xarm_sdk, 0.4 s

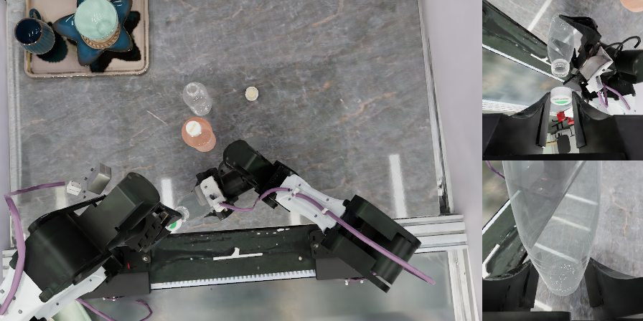R 133 60 74, -40 87 -29, 91 42 1, 62. L 113 99 273, 11 -20 -97, 71 -67 22, 30. Camera 171 -45 931, 6 0 -100, -8 -100 -1
right.set_servo_cartesian([132.9, 59.9, 74.5, 178.8, -73.3, 115.9])
right.set_gripper_position(609)
left.set_servo_cartesian([112.9, 99.4, 273.3, 167.2, 3.9, 46.1])
left.set_gripper_position(300)

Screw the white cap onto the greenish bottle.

right.set_servo_cartesian([131.2, 57.8, 71.4, 181.6, -72.9, 113.1])
right.set_gripper_position(206)
left.set_servo_cartesian([114.0, 99.3, 268.9, 167.2, 4.2, 46.1])
left.set_gripper_position(0)
